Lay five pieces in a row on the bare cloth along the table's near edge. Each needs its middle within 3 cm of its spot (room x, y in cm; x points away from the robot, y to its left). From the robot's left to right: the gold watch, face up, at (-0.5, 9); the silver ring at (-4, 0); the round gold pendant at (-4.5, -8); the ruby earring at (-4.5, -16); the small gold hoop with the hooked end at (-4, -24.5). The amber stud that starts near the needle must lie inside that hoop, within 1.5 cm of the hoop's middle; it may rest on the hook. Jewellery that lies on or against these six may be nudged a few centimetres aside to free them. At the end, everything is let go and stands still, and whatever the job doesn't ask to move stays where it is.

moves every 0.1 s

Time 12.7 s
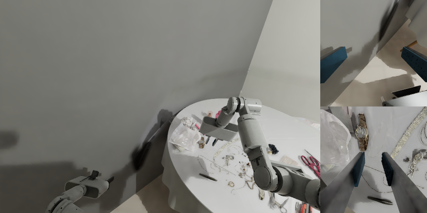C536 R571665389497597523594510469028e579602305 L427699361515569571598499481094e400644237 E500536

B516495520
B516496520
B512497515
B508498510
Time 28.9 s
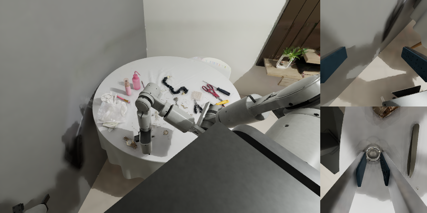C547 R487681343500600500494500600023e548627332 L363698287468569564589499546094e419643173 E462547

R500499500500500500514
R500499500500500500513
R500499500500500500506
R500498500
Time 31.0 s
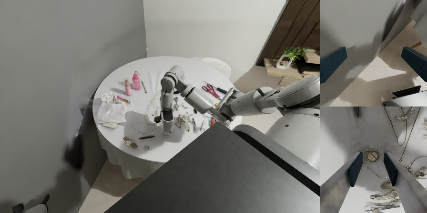C547 R509678367500600500491500600036e568623348 L363698287468569564589499546094e419643173 E462547

R500511499
R500508500
R501506500
R500503500
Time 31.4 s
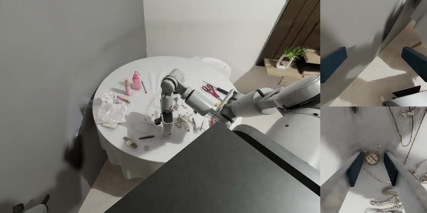C547 R510681367500600500491500600036e569624347 L363698287468569564589499546094e419643173 E462547

hold
hold
hold
R500499500500500500483
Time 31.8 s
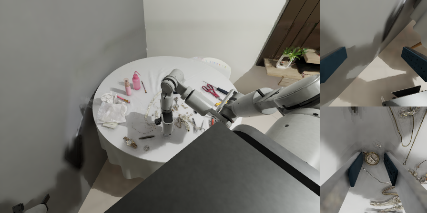C547 R510681367500600500491500600031e569624347 L363698287468569564589499546094e419643173 E462547

R500499500500500500483
R500499500500500500492
R500499500500500500494
R500500500500500500494
R500500500500500500494
R500493500500500500504
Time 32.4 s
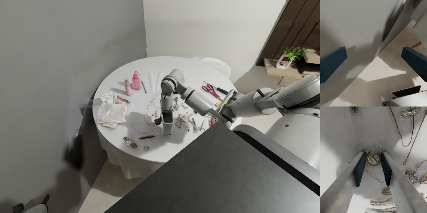C547 R510681367500600500491500600025e569624347 L363698287468569564589499546094e419643173 E462547

R500487500
R500482500
R500477500
R500486500
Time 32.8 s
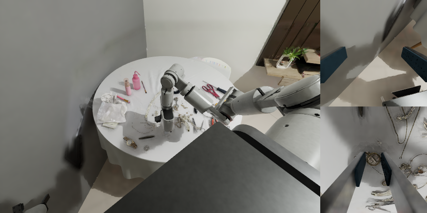C547 R510674367501600500490500599025e568622349 L363698287468569564589499546094e419643173 E462547

R500496500
hold
hold
R498499490
R496499480500502500500
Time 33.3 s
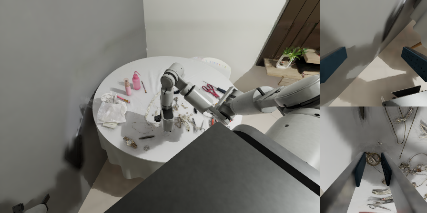C547 R509673365500600500491500600025e567623348 L363698287468569564589499546094e419643173 E462547

R493498465500506500500
R491497453500509500500
R491504452499508500500e493509483
R491512456499507500500e498508484
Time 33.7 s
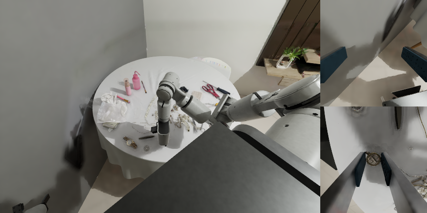C547 R506674347500600500504500600025e564627341 L363698287468569564589499546094e419643173 E462547

R495516476
R498518492
R501514499
R501508499e507498505
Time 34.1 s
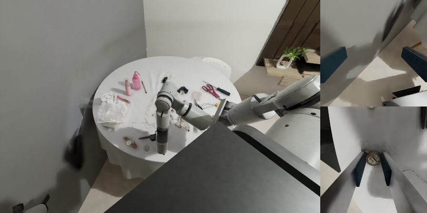C547 R505681342500600499505501600025e565629338 L363698287468569564589499546094e419643173 E462547

R500503500e504496507
hold
hold
hold
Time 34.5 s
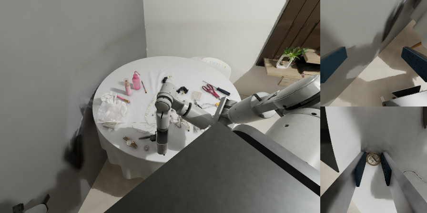C547 R505681342500600500505500600025e566629339 L363698287468569564589499546094e419643173 E462547

R500499500500500500514
R500499500500500500509
hold
R500498500
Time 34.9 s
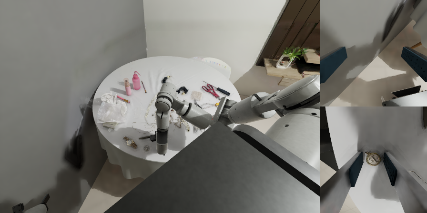C547 R505681342500600500505500600035e566628340 L363698287468569564589499546094e419643173 E462547

R500487501e499491512
R500477502e496487518
R504476521
R508480538
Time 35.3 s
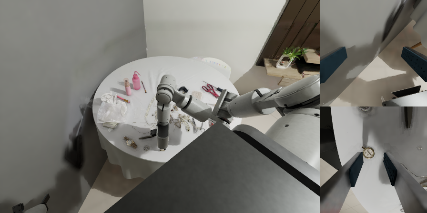C547 R506674347500600499505501600035e566623346 L363698287468569564589499546094e419643173 E462547

R511489550500503500500
R512496555499505500500
R513499556499505500500e517479525
R512499556499505501500e513479523
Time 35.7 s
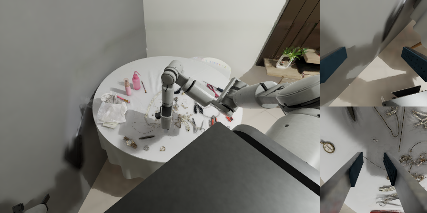C547 R511672370500600498511502599035e571616356 L363698287468569564589499546094e419643173 E462547

R512498556498505501500
R512498556498506500500
R512498556499505500500
R512498556499504500500
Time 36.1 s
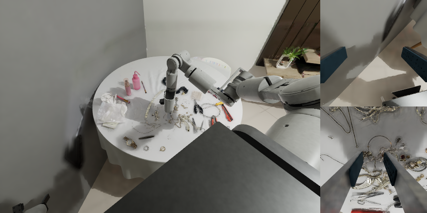C547 R516672394500600495517505598035e572608363 L363698287468569564589499546094e419643173 E462547

R510500548499503500500
R508502540
R504507523
R501510509
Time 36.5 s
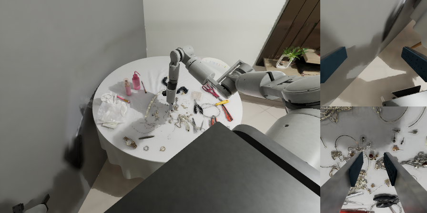C547 R519674408499600495520505598035e569602367 L363698287468569564589499546094e419643173 E462547

R499507502
hold
hold
hold
hold
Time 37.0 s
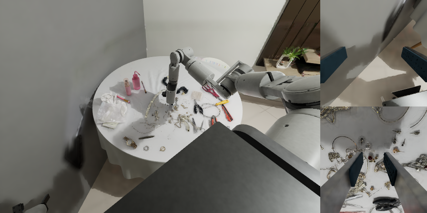C547 R519675408499600494520506598035e568602367 L363698287468569564589499546094e419643173 E462547

R501505499500499500492
R502510498500498500492
R502510498
R501507499
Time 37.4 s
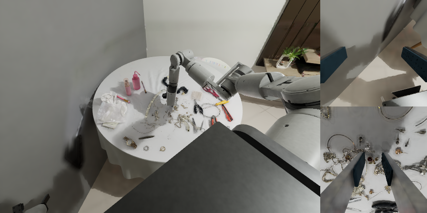C547 R519679408499600495518505598028e569604366 L363698287468569564589499546094e419643173 E462547

R500506500
R500505500
R500502500
hold
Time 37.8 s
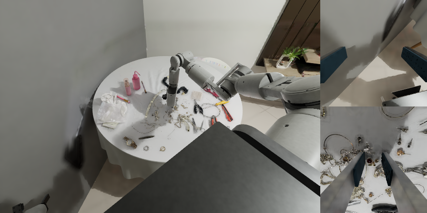C547 R519680408499600495518506598027e568604366 L363698287468569564589499546094e419643173 E462547

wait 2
R499500500498500501500
R499501500495500501500
R500500500497500501500
hold
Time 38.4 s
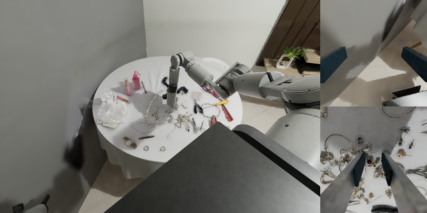C547 R519681408498600491517509598027e567603366 L363698287468569564589499546094e419643173 E462547

hold
hold
hold
hold
R500500500500500500488
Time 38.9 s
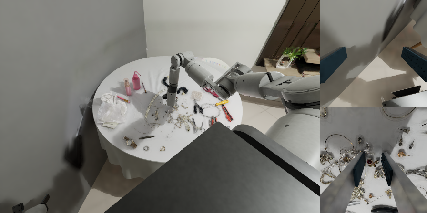C547 R519681408498600491517509598024e567603366 L363698287468569564589499546094e419643173 E462547

R500500500500500500488
R500499500500500500494
R500499500500500500495
R499500500500500500495
R500500500500500500495
R500493500500500500505
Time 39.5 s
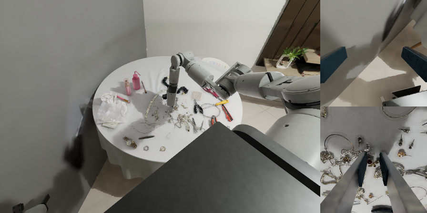C547 R519681408498600491517510598020e567603367 L363698287468569564589499546094e419643173 E462547

R500487500
R500482500
R500478500
R500486501
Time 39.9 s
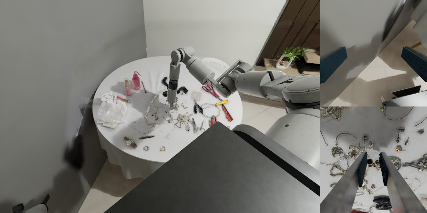C547 R520675407498600490517510598020e568601368 L363698287468569564589499546094e419643173 E462547

R500496501
hold
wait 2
R501499490500501500500
R501499480500502500500
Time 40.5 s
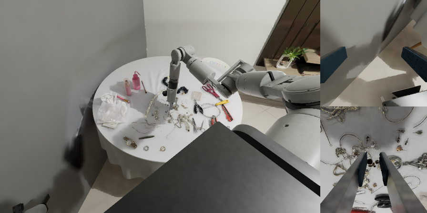C547 R519673405498600491518509598020e570603367 L363698287468569564589499546094e419643173 E462547

R503500464499507499500
R504499452499512500500
R505500444500517500500
R505500441500520500500
